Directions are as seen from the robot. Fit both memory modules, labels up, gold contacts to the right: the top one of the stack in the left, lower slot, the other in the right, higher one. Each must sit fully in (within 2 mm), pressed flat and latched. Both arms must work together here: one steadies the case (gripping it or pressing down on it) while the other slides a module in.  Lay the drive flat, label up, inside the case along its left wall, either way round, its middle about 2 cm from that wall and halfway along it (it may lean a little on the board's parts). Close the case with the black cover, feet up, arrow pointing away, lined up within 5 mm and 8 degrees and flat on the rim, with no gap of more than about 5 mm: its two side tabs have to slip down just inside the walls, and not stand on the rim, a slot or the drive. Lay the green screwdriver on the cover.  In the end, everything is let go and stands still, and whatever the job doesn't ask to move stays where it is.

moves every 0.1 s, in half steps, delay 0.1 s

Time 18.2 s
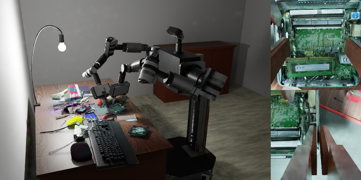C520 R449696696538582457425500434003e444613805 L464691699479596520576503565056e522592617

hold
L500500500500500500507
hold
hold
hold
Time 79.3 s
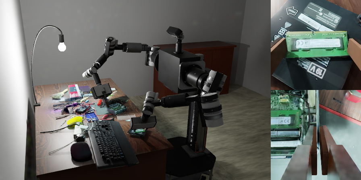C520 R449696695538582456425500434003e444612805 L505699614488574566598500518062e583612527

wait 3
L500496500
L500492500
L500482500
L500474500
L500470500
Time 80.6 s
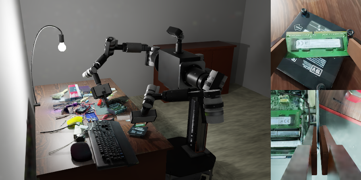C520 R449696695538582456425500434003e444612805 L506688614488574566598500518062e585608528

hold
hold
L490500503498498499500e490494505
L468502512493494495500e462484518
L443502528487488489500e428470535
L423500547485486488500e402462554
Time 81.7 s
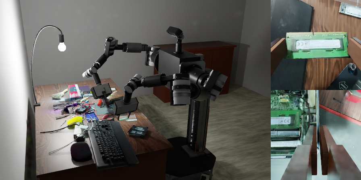C520 R449696695538582456425500434003e444612805 L475687638484587547591494541063e552595551

L472500547496494501500e463490544
L491500518e488496517
L499500504
hold
hold
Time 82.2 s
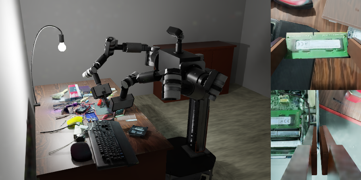C520 R449696695538582456425500434003e444612805 L472687644483588545590495543063e543592562

hold
L497498509e493498508
L487496531497496497500e477488534
L474496559495492496500e460474569
L466496588492490497500e449466599
L466498607489488496500e446462625
L468502623488486498500e449462645
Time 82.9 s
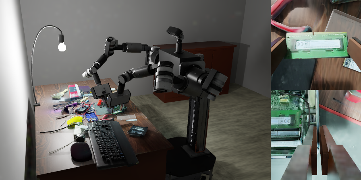C520 R449696695538582456425500434003e444612805 L465686663482591539586495551063e535586581

L474506629489486500500e461468654
L483512628489488500500e472476654
L493516619491488501500e484486645
L499518602493488502500e494492623
L502518577493492502500e499498596
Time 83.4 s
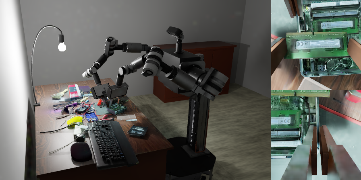C520 R449696695538582456425500434003e444612805 L460689693478593529578499562063e527580615

L503512546e501500556
L503504516e502500518
hold
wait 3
L499502502501498503500
L497504501
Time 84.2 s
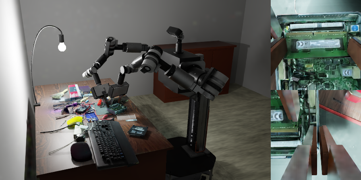C520 R449696695538582456425500434003e444612805 L461691702476593527577502564063e527580627

hold
L499502502
L499504502501502503500e494510487
L499506502e493512485
L499506502501500503500
L499504502
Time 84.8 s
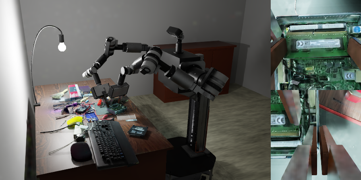C520 R449696695538582456425500434003e444612805 L460692702474593527577503564063e526582625

L499504502
L499504502501500503500e495510490
L499504502e494510487
L501504503
hold
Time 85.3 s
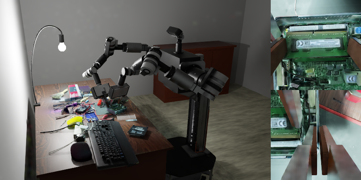C520 R449696695538582456425500434003e444612805 L460693702473593527577504563063e526583625

hold
hold
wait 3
L500504500497500501500
L500506500494500500500
L500504500
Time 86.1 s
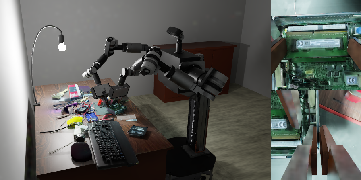C520 R449696695538582456425500434003e444612805 L460694702473593525577505564063e526583625

L501502503e493512491
L503500503e492514487
L505500504
L501502503504500495500
L499504502507500492500
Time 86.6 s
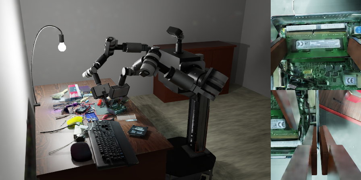C520 R449696695538582456425500434003e444612805 L461694702474593525577504564063e525585624

L497504501
L496500501
Le493516489
L499500502e491518488
L499502504
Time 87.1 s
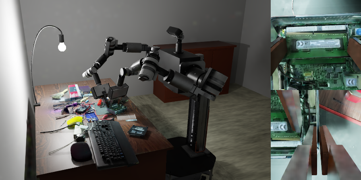C520 R449696695538582456425500434003e444612805 L460695703477593527577501564063e523589621

hold
L499502504
L497500503
L497500503e494516494
Le495516492
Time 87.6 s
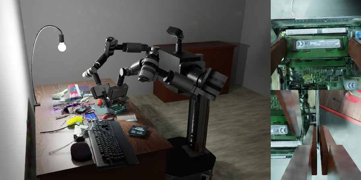C520 R449696695538582456425500434003e444612805 L459695703477593527577501564063e522591620

hold
hold
hold
L500500500500500500514
L500500500500500500506
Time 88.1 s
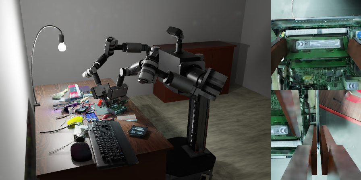C520 R449696696538582456425500434003e444612805 L459695703477593527577501564070e522592620

hold
hold
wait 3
L500498500
L500496500
L499498502500498500492
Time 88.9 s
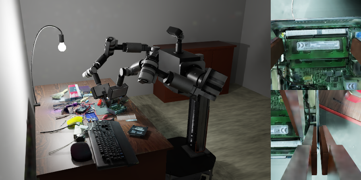C520 R449696695538582456425500434003e444612805 L459695703477593527577501564069e521592620

L499502504500498500492
L499502504500498500484
L499502504502496501484e495516492
L497506501502498501489e491522488
L499510502501500498493
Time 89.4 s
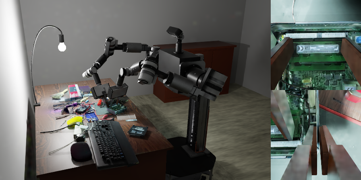C520 R449696695538582456425500434003e444612805 L459696704476593528576500565045e521594619

L499508502
L499508502
L497504503
L496502505
L496502505e493518495
